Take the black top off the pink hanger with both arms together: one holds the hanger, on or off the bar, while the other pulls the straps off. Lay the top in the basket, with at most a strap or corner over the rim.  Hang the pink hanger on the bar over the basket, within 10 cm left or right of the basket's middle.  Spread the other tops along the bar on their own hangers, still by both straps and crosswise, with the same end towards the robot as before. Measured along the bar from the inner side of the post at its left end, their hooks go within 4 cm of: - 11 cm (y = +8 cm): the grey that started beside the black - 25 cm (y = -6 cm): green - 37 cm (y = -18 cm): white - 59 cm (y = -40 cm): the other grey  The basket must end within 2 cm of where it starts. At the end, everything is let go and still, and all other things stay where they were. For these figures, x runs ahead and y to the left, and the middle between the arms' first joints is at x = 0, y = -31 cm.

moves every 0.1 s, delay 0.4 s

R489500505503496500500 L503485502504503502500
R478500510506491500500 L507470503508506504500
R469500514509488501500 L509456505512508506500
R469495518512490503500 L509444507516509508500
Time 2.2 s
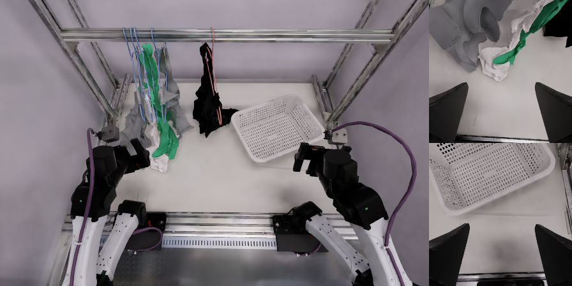C560 R580675338504546589600505493088 L433681342501548588596477512088

R471489521515493505500 L506440508517507508500
R470485522516492505500 L505440510518506509500
R467484522517491505500 L506439511519506508500
R465483522517489505500 L508438512519506508500
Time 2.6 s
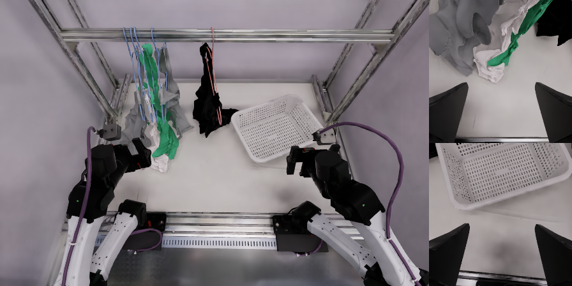C560 R573678339492545589600502507088 L437675342506544589598478504088

R465483521517489504500 L507440512518504507500
R463484521517488504500 L512441514518503507500
R458483521517486505500 L515443516517502506500
R459483519516486505500 L514448515516500505500
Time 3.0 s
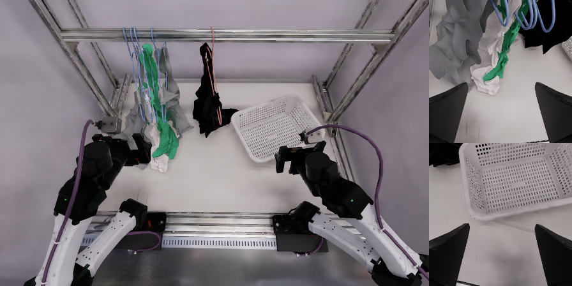C560 R563679344481537591598503519088 L440662343513533593599485491088

R456482518517487506500 L515450518515496503500
R453482516518487507500 L518452519514494501500
R454482514517488508500 L520454519513494500500
R455481514517491509500 L523458521511492499500
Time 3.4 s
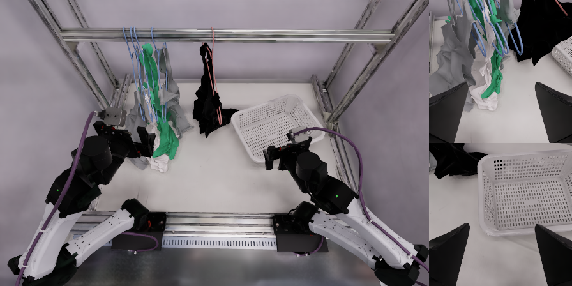C560 R554680349471528592596501529088 L447649346522523595598494479088

R456479514518494510500 L525462522510491498500
R454479513519495511500 L529463521510491497500
R469478510516498511500 L519469515508492496500
R471475511516501512500 L519469515508492495500
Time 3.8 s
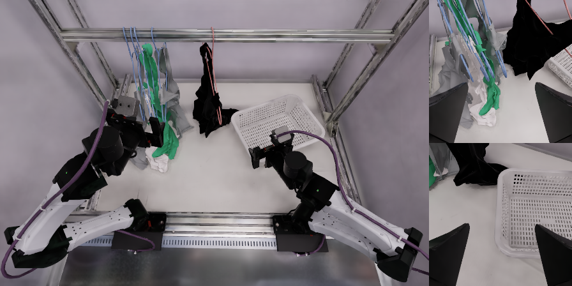C560 R541683353460520590591498541088 L455641351521516596598501478088

R471473511517502514500 L520467515508492494500
R462475511518502514500 L527464517508492494500
R471481509514502512500 L521467513507493494500
R473480509514503512500 L525472515506493496500
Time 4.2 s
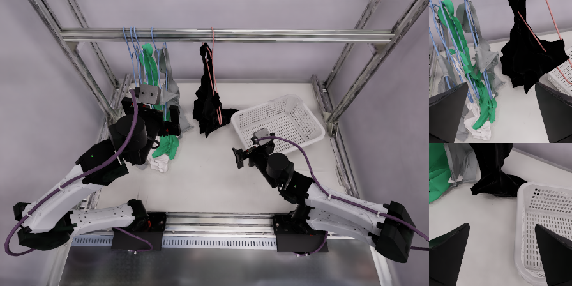C560 R527687357453512587588495548088 L466637357517512598598505483088

R474471509516503516500 L526475515506493496500
R467474511517503516500 L529468516507493495500
R473476508514502513500 L522470512506494494500
R475466511514503515500 L522474516505494495500
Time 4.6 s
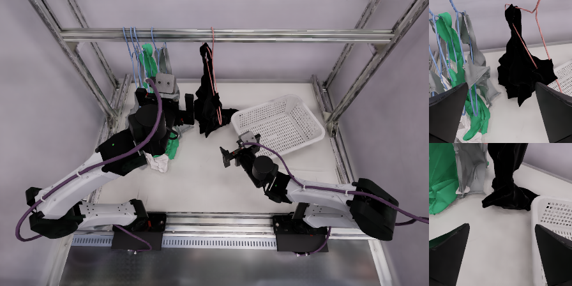C560 R516689359452503588587494548088 L475632363511508599599505488088

R476456513515503518500 L521475519505494496500
R472461516514503517500 L525474524505493496500
R472472516512503513500 L524480532504493497476
R474475515511503512500 L519486537504493497476
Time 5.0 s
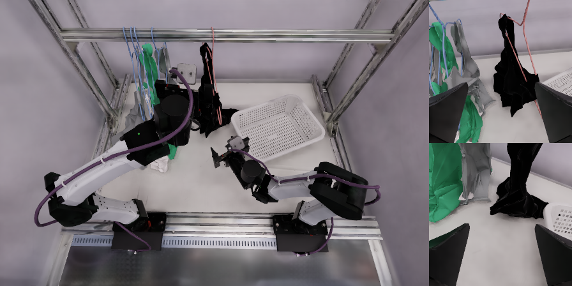C560 R507694362452496588588491548088 L485629368507506600600505493088

R476473515511503512500 L511487539503492497482
R483473510510502511500 L505486530503494497500
R491474505508502509500 L505484525503496496480
R497474502506501508500 L504486521503497497480
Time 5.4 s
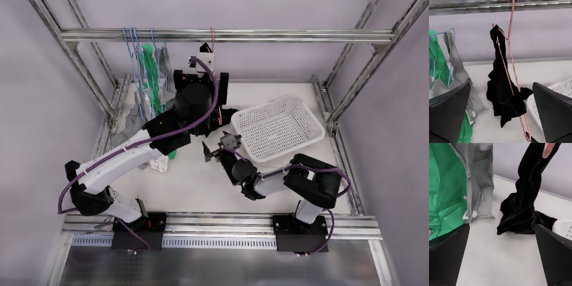C560 R499692367455485588589494545088 L496626376503504600600504497074

R498474501505501508500 L503486522503497497486
R497477501504501507500 L503489520503498497500
R497479501504501506500 L504490517502499498500
R497480501504501506500 L503489513502499498500
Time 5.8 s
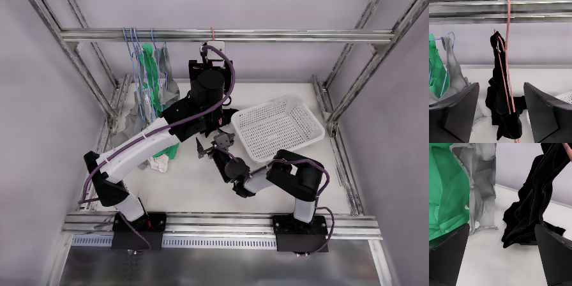C560 R494691370457479588590495543088 L499626385496503600600504503053

R498483500503500505500 L502487512503499498500
R499489499502500503500 L500489510
R499495498 L500491511
R500496499 L500489511
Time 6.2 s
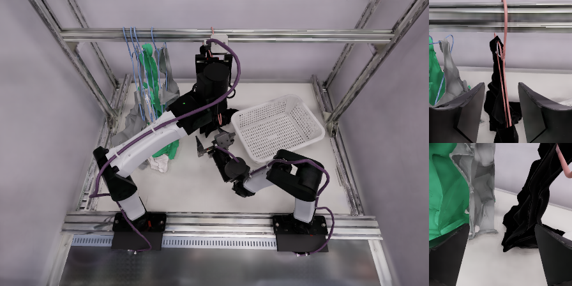C560 R494689370458476588591497542088 L501626391494503600600503506045

R500497499 L500488509502499498500
R501497500 L499488506502500498500
R501497500 L498489504
R501497500 L496491502
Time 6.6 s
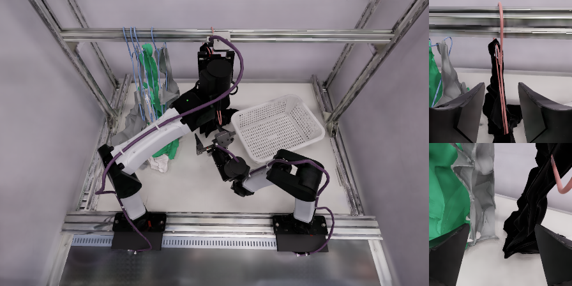C560 R494686370459473587591499542088 L502626394493502600600503507045

R501498500 L496491502
R501498500 L496491502
R501498500 L497491502
R501498500 L498492501
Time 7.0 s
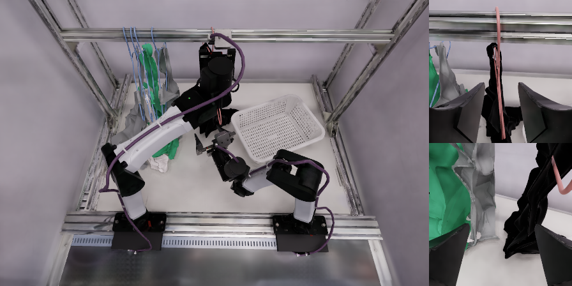C560 R494686370459473587591499542088 L503626395493502600600503507045

R501498500 L500497500
R501498500
L501504500
L501504500
L501503500
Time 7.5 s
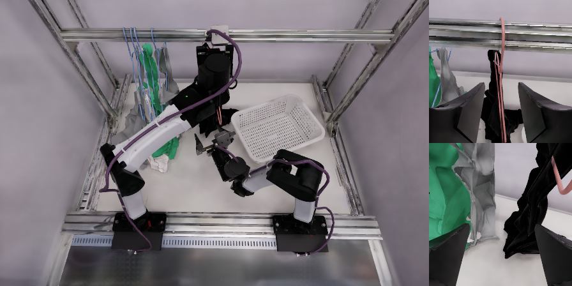C560 R494686370459473587591499542088 L501623396492500600600500508045

L501503500
L501503500
L501503500
L501503500
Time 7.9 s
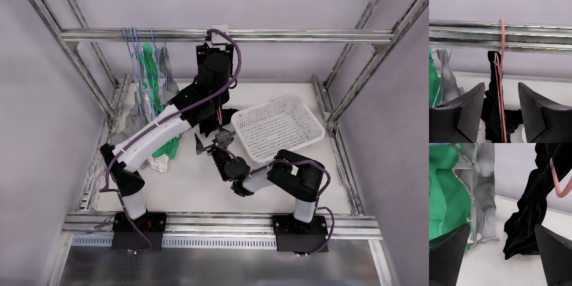C560 R494685370460473587591499542088 L502623396493500600600501507045

L500503500
L500502500
L500502500
L500502500
L501502500
L501502500
L501502500
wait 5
L499511509500496500500
L498522517500493500500
L497530526500491500495
L494529529501490498495
L492515522503491497500
L490502519504493495500
L490493517505495494500
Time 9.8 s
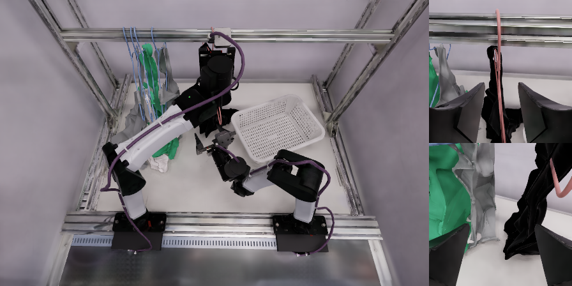C560 R494685370460473587591499542088 L503628398491502600600504508045

L490492518505496494500
L491491514504497495500
L494489512504498495500
L496487510504499495500
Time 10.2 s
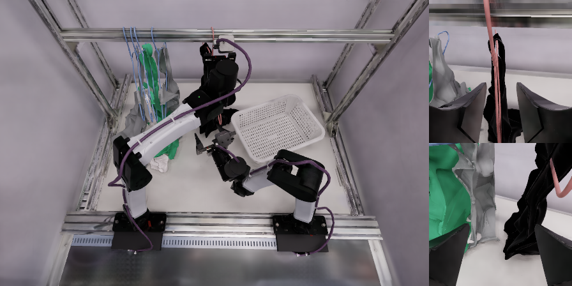C560 R494685370460473587591499542088 L502638405485504599599507514041

L496486511504500495500
L496484512505500494500
L495483511505500494500
L496482511505500494500
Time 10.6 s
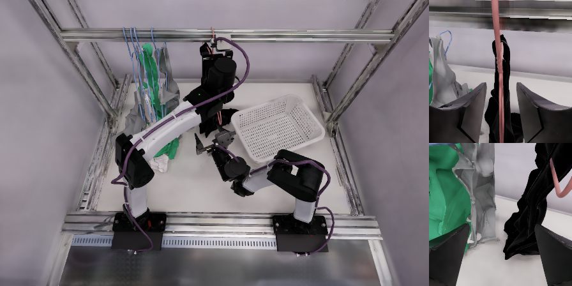C560 R494685370460473587591499542088 L500640409482504598598507518041

L497481509505500494500
L497480506505500494500
L497481503505500494500
L497480502505500494500
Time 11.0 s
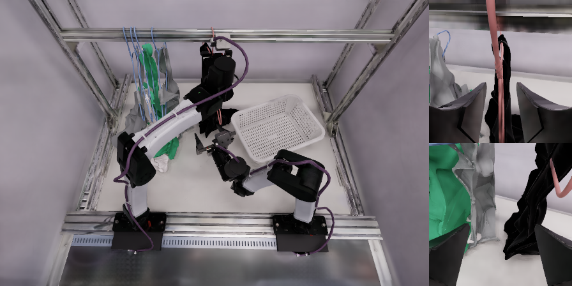C560 R494685370460473587591499542088 L500642412482504598598508518041

L497480502505499494500
L497480501505499494500
L497482501505499495500
L497489501503499496500
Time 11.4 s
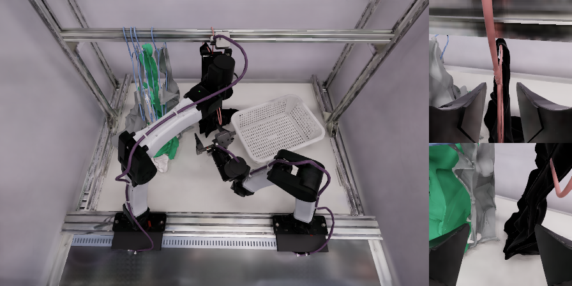C560 R494685370460473587591499542088 L500642414482504598598507517041

L498495500
L498497500
hold
hold
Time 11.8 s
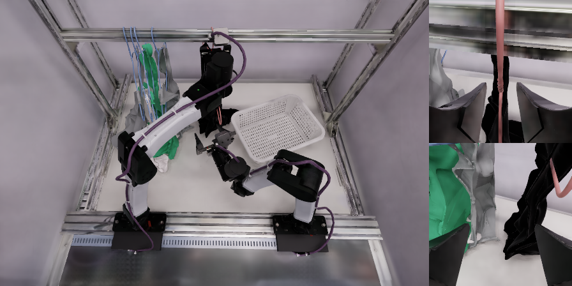C560 R494685370460473587591499542088 L499638414482502598598503518041

hold
hold
L500501499500500501460
L500501499500500501460
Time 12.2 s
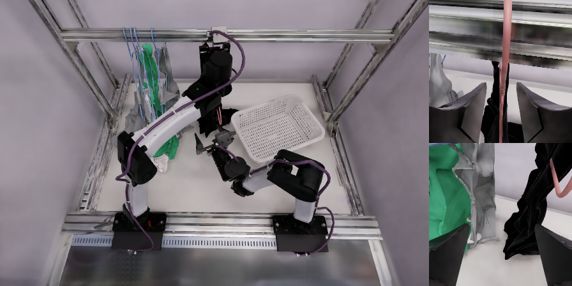C560 R494685370460473587591499542088 L499637414482501598598502518041

L500501499500500501473
hold
hold
hold
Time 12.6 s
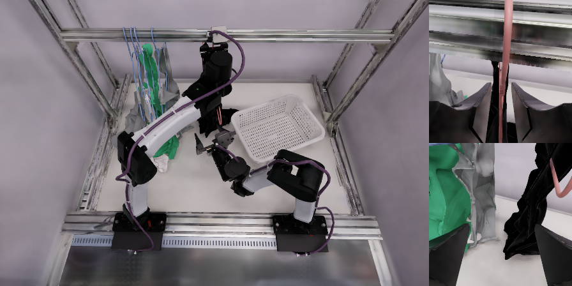C560 R494685370460473587591499542088 L499637414482501598598501518015

hold
hold
hold
hold
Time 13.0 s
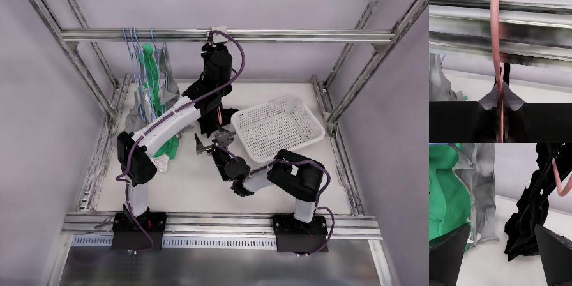C560 R494685370460473587591499542088 L499637414482501598598501518003

L493497499
L486493498
L475493497499498501498
L466493497499496501498
L459493497499495500498
L457493498500494500498
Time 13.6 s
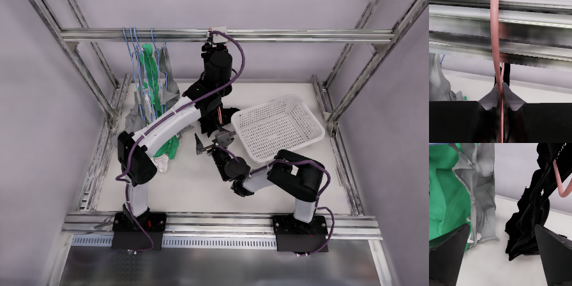C560 R494685370460473587591499542088 L499637415482500598598501518003

L460495498500494500498
L464497498500495499498
L471501499500496499497
L476505500
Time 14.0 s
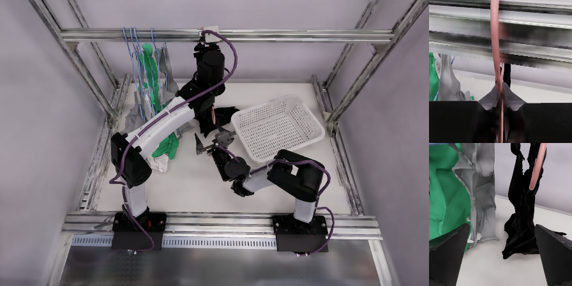C560 R494685370460473587591499542088 L492637415479501598598502521003

L483505500
L488504499
R495504510500502500500 L492504499
R489508520500503500500 L493504499
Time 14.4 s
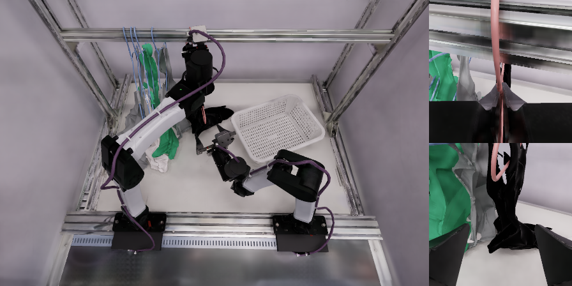C560 R494685370460473587591499542088 L482637415475500597597502525003

R484510528500505500500 L493504499
R481511533500506501500 L493505499
R483508532501505501500 L493504499
R486506530501505501500 L493504499
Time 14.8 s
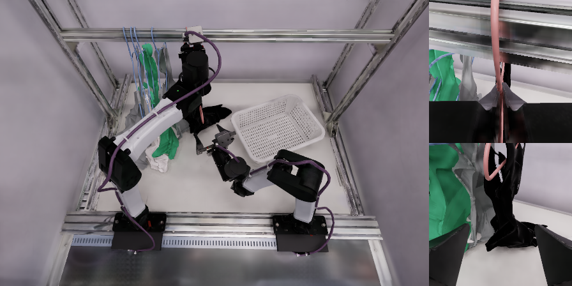C560 R494686370460473587591499542088 L481637415475499597597501525003

R490504522501504501500 L494504499
R491502520501504500500 L497504499
R492502517501503500500 L499504499
R492501518501503500500 L499504499
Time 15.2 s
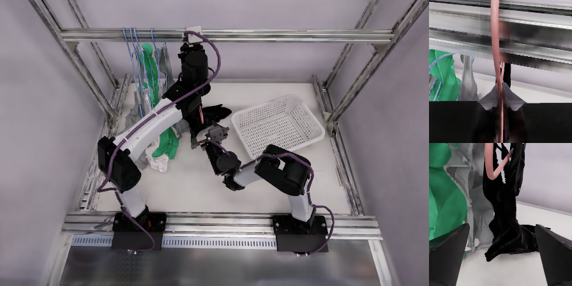C560 R489689378463472589592499538088 L480637415475500597597501525003

R494503515501503499500 L499504499
R494504514 L499504499
R494504513 L499504499
R493503514501502499500 L499504499
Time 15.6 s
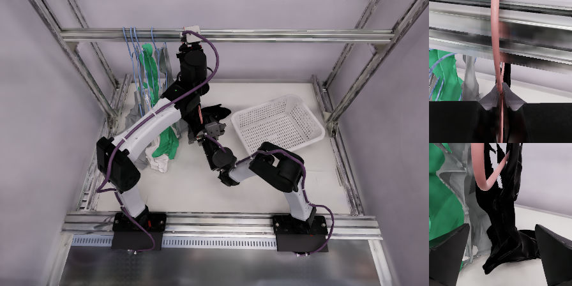C560 R487688383466471589593500536088 L479637415475500597597501525003

R493503515 L499504499
R492504514501502499500 L499504499
R493504511 L499504499
R494504508 L499504499
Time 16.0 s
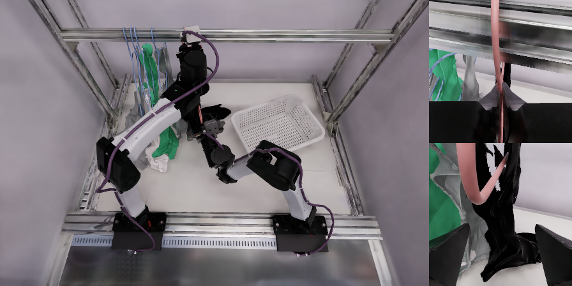C560 R486688386468470590594500534088 L479637415475500597597501525003

R495504506 L499504499
R496503506 L499504499
R496503506 L500504499
R496503506 L499504499
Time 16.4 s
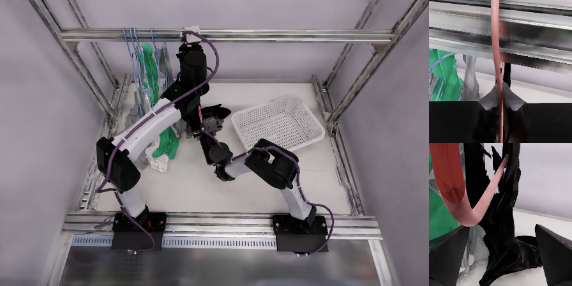C560 R485688388469469590595500533088 L479637415475500597597501525003

R496504505 L499504499
R498503503 L499504499
R499503501 L500504499
R500503501 L501504499
R500503501 L501504499
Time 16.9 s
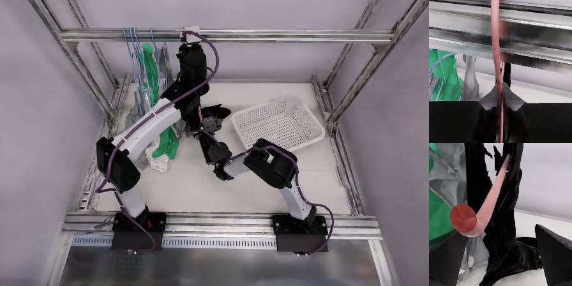C560 R485689389469469590595500532088 L479637415474500597597501526003

R500503501 L501504499
R500503501 L501504499
R500503501 L501504499
R500503501 L501504499
R500503500 L501504499
R500503500 L501504499
R500502500 L501504499
R500502500 L501504499
R500502500 L501504499
R500502500 L502504499
R500502500 L501504499
R500502500 L501504499
R500502500 L501504499
R500502500 L501504499
R500502500500500500460 L501505499
R500502500500500500460 L501506499
R500502500500500500460 L502506499
R501500500500500500460 L502506499
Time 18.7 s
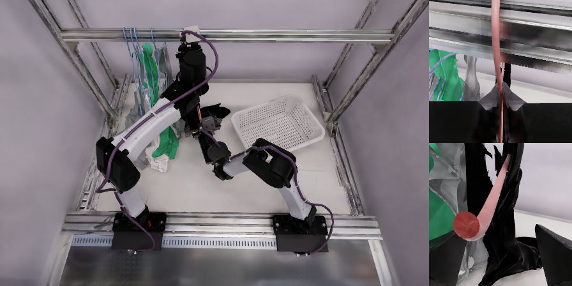C560 R484689390469469590595500532088 L479637415474500597597501526003

R501498500500500500460 L502506498
R501499500500500500469 L502506498
R500498500500500501490 L502506498
R499498499 L503506498
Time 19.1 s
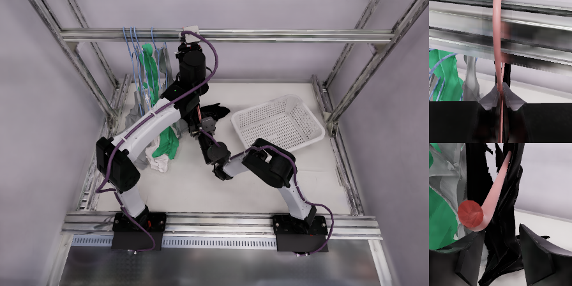C560 R484690390469469590595499532039 L478637415474500597597500526003

R500498499 L503506498
R500498499 L503506498
R501494494 L503506498
R502490489499500501497 L503506498
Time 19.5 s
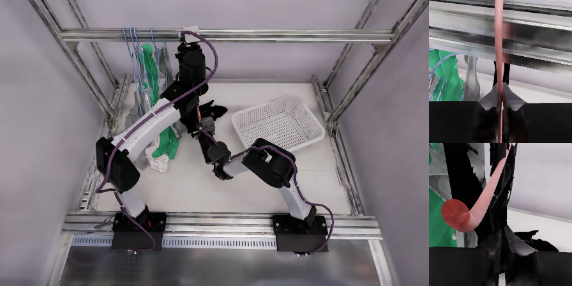C560 R484690390469469590595498532004 L478637415474500597597500526004

R504486484 L503506498
R508482481 L503506498
R508480476499501500498 L503506499
R507478473 L502506499
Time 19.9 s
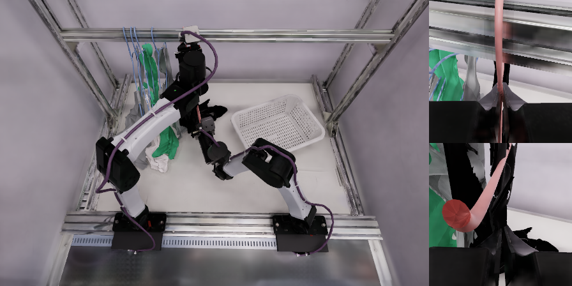C560 R484690390469469590595498532004 L478637415474500597597500526004

R507478471 L502506500
R507478470501499503497 L502506501
R507478468501499504497 L501506503
R506478467501499504497 L501506503
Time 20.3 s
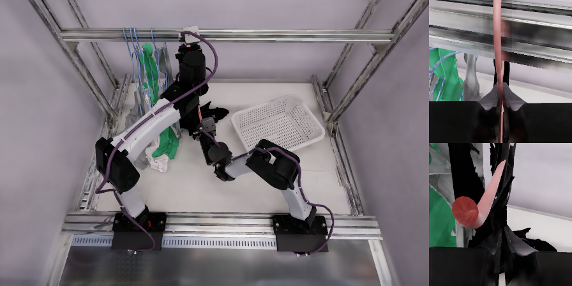C560 R486689388470473591595497530004 L478637414474500597597500526003

R506479467502498504497 L501506504
R506479467502498504497 L501506505
R506478468502498504497 L502506505
R506478466502498504497 L501506506
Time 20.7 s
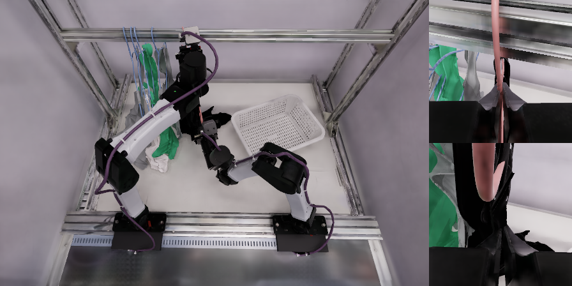C560 R488687382471474592596496529004 L479636413474500597597500526003

R505478467502497504497 L501506507
R505478467503497505497 L501506507
R504478468503497505497 L501506508
R503478468503496505497 L501506509
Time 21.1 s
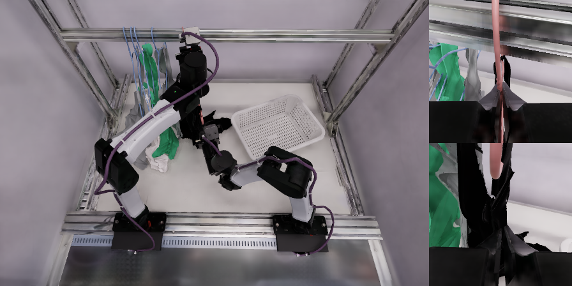C560 R490685377472476593596496528004 L479636413473500596596500527003

R503478467503496505497 L501507509
R503478467503496505497 L501507510
R503478467503496506497 L501507510
R503478467503495506497 L501507511
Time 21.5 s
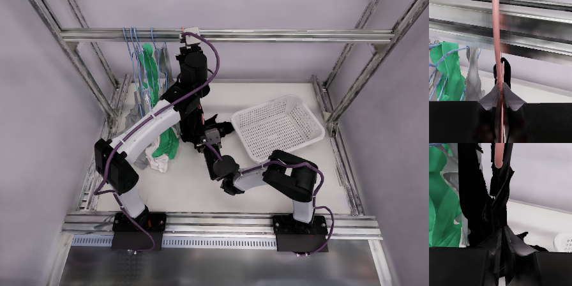C560 R492683371473476593596495527004 L479636412473501596596500527003

R503479467503495506497 L501507511
R504479467503495506497 L501507512
R502481470503495506497 L500507513
R500483475503495506497 L500508514
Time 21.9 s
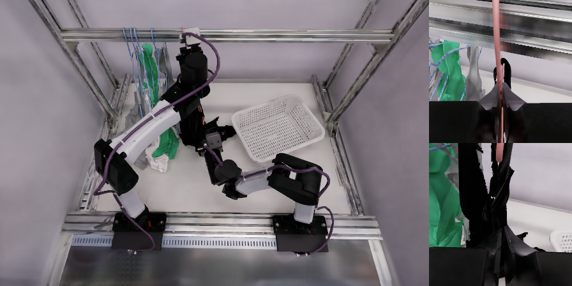C560 R493681367473476593596495526004 L479636411473501596596501527003

R499486477503495505497 L500508512497502500498
R498488478502495505497 L501509510494502499498
R498490478501495505497 L502509508491502498498
R499491480501495505497 L503509506489502497498
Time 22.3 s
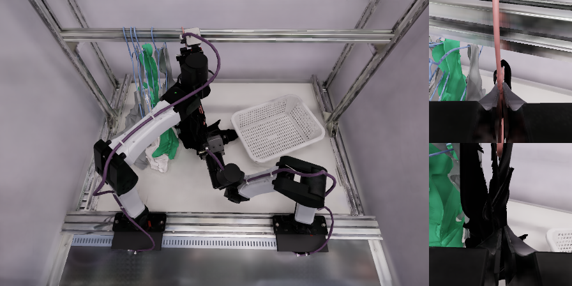C560 R494679363474476593596495526004 L479636411472501596596501528003

R499494482500496505497 L504510505488501496498
R498498483500496504497 L505510503488502495498
R497503487499496504497 L506510501488502495498
R497508491498497503497 L508510500488502494498
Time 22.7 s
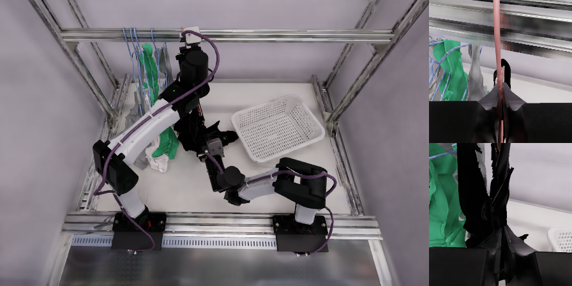C560 R493679360473476593596495527004 L479636410473505596596502527003

R498507493498497503497 L508510500491502495497
R497511494497497502497 L508509501494503496497
R496514495497497501497 L508509501496503496497
R495517495497497501497 L508509501497503497497
